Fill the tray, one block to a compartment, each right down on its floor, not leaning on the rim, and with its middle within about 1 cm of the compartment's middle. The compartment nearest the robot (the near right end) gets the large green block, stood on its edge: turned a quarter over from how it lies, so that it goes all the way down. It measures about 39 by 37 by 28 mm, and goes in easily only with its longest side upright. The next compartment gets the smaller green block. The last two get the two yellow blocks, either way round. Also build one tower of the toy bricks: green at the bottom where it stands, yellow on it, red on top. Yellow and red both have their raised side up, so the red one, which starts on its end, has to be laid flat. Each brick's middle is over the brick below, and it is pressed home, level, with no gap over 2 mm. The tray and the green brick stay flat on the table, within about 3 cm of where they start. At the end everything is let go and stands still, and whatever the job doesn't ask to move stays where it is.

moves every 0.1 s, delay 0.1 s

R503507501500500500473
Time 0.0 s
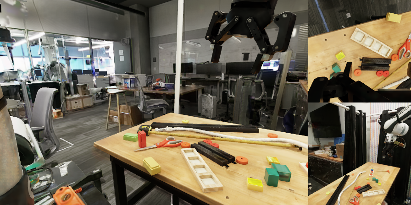C511 R541503340482596520442474577081e441406291

R506513502500500500473
R514530504498506500476
R520546507496512500485
R527564510492525500494
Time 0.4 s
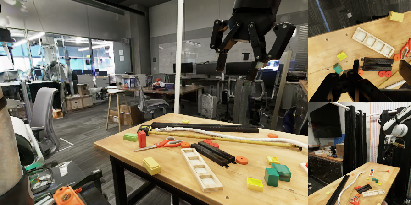C511 R543508340484597518445475580054e445406294

R532576512489535501500
R533581514487543500500
R534581514487546499500
R534581514487548498500
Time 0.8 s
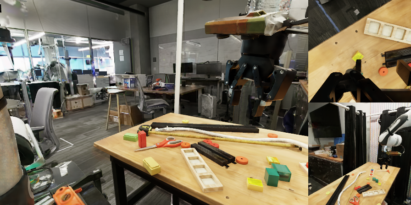C511 R551528342489599513473485595054e456408302

R533581513488549497500
R531579512490545496500
R529577511491540495500
R523565509494528496500
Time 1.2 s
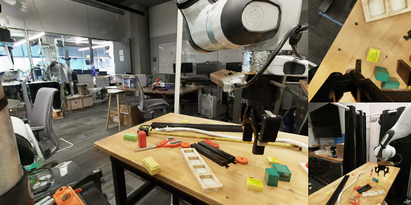C511 R559552345496600504519497598054e471414316

R517554506497518498500
R512538504499510499500
R510525504500506499500
R507512504501504499500
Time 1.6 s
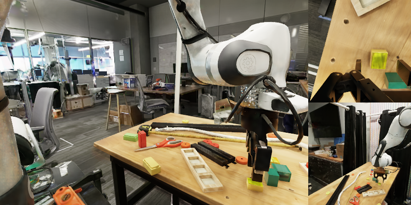C511 R562569346498600500535501594054e481422326

R506504504501503499500
R504500504501503499500
R504499503
R503499503
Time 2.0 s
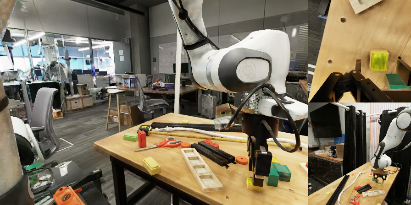C511 R563571346498600499536501593054e483424327

R502499503
R502499502
R501500502
hold
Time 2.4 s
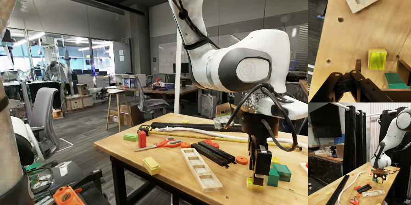C511 R564571347499600500538501592054e483424327

hold
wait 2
R500506499
R500512499
R500517499
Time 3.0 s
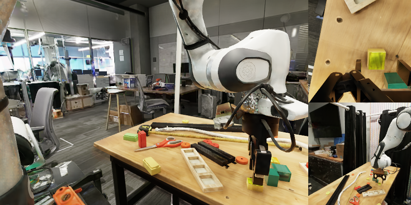C511 R564571347499600500539500592054e483425327

R500520499
R501516500500499500492
R501510500500498500492
R502504500500498500488
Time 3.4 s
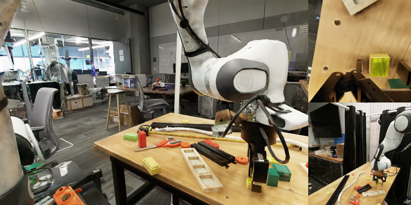C511 R563576347499600500540500592049e485427329

R502500500500498500494
R501498500500498500489
R500499499500498500493
R500499499500498500462
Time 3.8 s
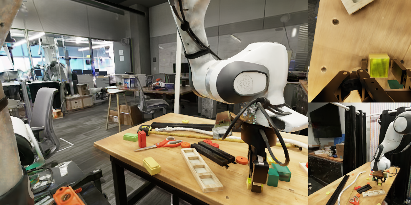C511 R564577347499600500540500592036e486428329

R499499499500498500466
R499499499500498500469
R499499499500499500472
R499499499500499500472
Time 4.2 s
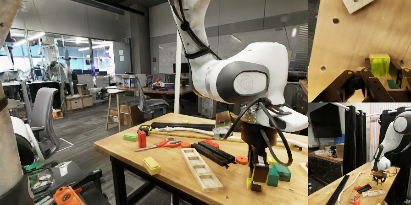C511 R564577347499600500539500592028e486428329

R499499499500500500472
R499491499
R499483499
R495463504500507500490
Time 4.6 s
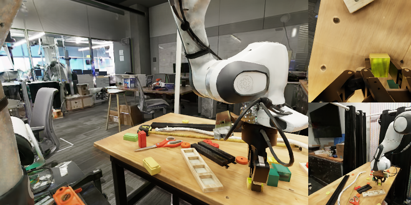C511 R564576347500600500538500592028e485427329

R489444511500514501490
R473439528500525502490
R459441541500533502490
R446458551499538501490
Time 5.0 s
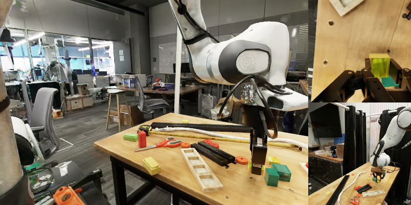C511 R564564351500600501551499586028e479422328

R440475553499541501490
R439489552498543502490
R441496550498545502490
R444504551497545501490
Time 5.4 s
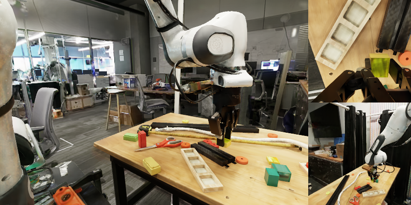C511 R549556370500600503581498559028e468417328

R445510553497544501490
R456522542498535501490
R468535530498528500490
R485537514498518500490
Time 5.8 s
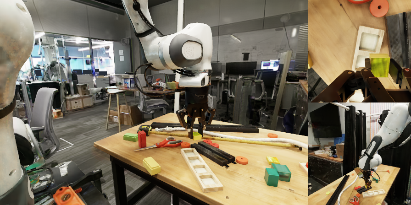C511 R533559386499600502597500525028e463417334

R496534504498512499490
R501523501498507499490
R503511503499505499490
R503504505500504499490
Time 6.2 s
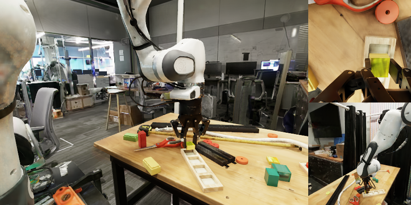C511 R530568387499600500599501515028e463421340

R502500506500504499490
R501500505500503499490
R501501505500503499490
R500501504
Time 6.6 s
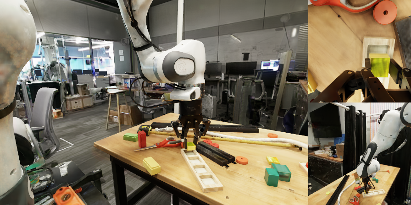C511 R531569388499600501599501514028e464422341

R500501503
hold
hold
hold
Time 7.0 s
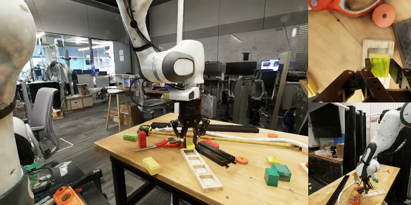C511 R531569389500600501599500511028e463422341

hold
hold
hold
hold
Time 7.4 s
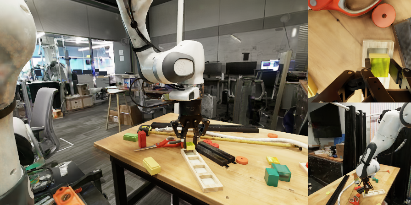C511 R531569389500600501599500512028e464422341

R501505500
R501510501
R501514501
R501517502
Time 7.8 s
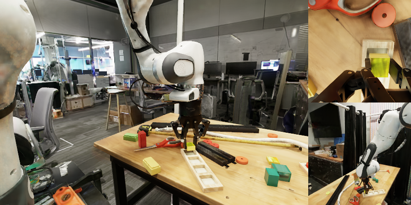C511 R531570388500600500599499512028e464422342

R501513502
R501508502
R501504502
R500501502
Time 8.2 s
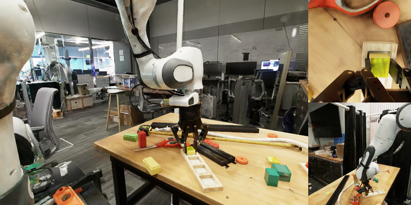C511 R531574388501600499599499513028e465424344

hold
hold
hold
hold
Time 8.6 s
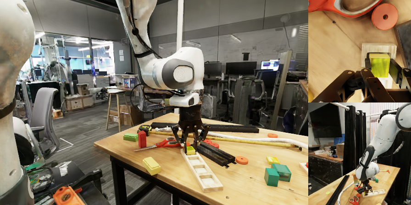C511 R531574389500600500599500511028e465425344

hold
hold
R500501499
R500503499
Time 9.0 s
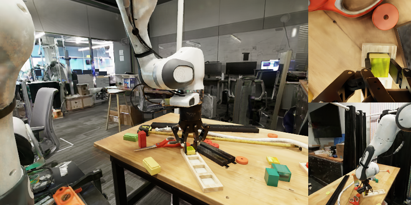C511 R531574389500600501599500512028e465425344

R500503499
R500503499
R500503499500501500514
R500503499500501500513
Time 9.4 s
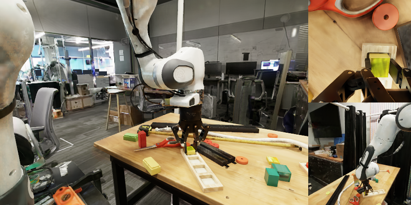C511 R531574389500600501599500512028e465425344

R500503499500501500513
R499502500499500500507
R499494500
R499487500
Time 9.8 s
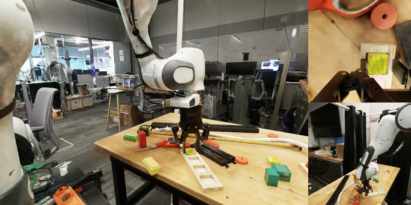C511 R532574389500600501599500511041e466425344

R516477496499503500500
R533467492499506500500
R556466485499512501513
R572469481499516501513
R582478478499520501510
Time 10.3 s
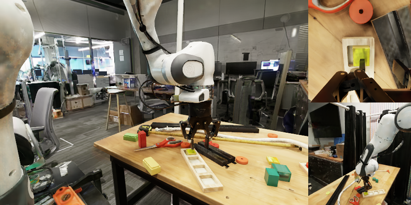C511 R544568386501600502600499504052e469426343

R587488478499523501500
R588496481499524501500
R589500484498524502500
R587503487498522502500
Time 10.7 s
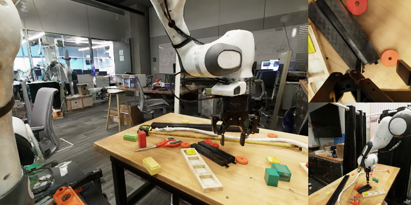C511 R567565379501600503599499485054e477430343

R585504488498520501500
R568509493498515501500
R551513496498510501500
R530514502498506501500
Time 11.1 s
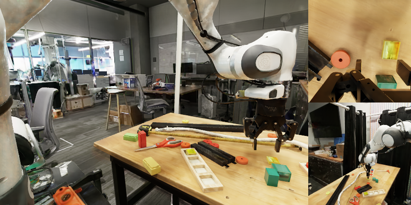C511 R589568373501600502595500469054e489442345

R515513506498504501500
R506505508499503501500
R503497507499503501500
R503491505500503501500
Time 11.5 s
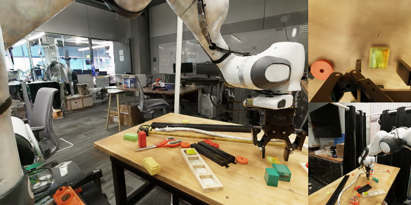C511 R594574373501600501595500467054e494450347

R502488504500503500500
R501487503500503501500
R500488502500503501500
R500489501500503501500
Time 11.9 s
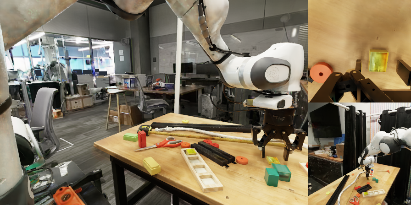C511 R595574374501600501594499467054e494451347

R499491500
R498493498
R498496498
R498498498
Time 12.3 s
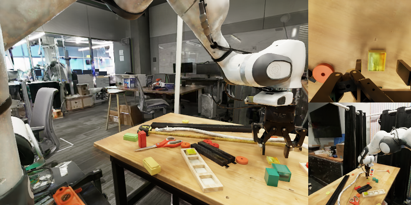C511 R596572374500600501593500464054e494450347

R498499498
R498500498
R498500498
R498500498
R498500498
R498500499
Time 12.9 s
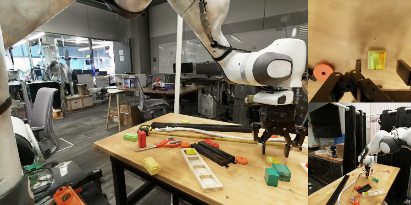C511 R595572374500600501593500464054e494450346

hold
hold
hold
hold
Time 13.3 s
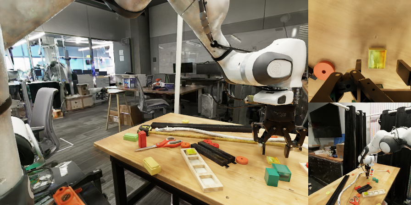C511 R595572374500600501593500465054e494450346

hold
hold
hold
hold
